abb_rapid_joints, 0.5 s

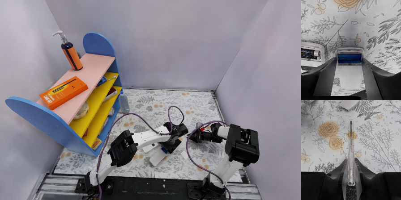R joints -19 110 50 -33 -72 -93, 310 -253 20, 29 90 -31, 95 -31 0, 12. L joints -62 133 112 -61 -3 -17, 216 -92 31, 12 -10 -99, -70 -71 -1, 46. Camera -75 8 859, 64 1 -77, 4 -100 1
T_ROB_R: MoveAbsJ [-19.2,110.0,49.6,-32.6,-71.8,-92.9], vmax, fine, tool0;
T_ROB_R: g_MoveTo 11.9;
T_ROB_L: MoveAbsJ [-61.7,132.5,111.9,-60.6,-2.8,-16.5], vmax, fine, tool0;
T_ROB_L: g_MoveTo 45.7;

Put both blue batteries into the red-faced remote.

T_ROB_R: g_MoveTo 0.0;
T_ROB_L: MoveAbsJ [-61.7,132.8,112.0,-60.9,-2.5,-16.5], vmax, fine, tool0;
T_ROB_L: g_MoveTo 35.8;
